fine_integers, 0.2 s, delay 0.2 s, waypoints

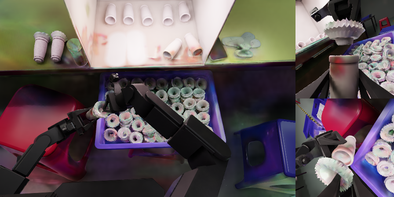R 422 -56 -9, -3 69 -73, 37 -67 -65, 18. L 426 4 -61, 44 -89 12, -79 -45 -42, 46. Camera 107 -176 750, 42 -5 -91, -5 -100 3
42205,-5555,-859,-23442,-4618,-1400,1754,42598,369,-6108,12938,-12670,19232,4635

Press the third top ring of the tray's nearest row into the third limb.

42552,-5280,-1388,-22864,-4791,-1363,0,42563,348,-6102,12940,-12676,19227,64
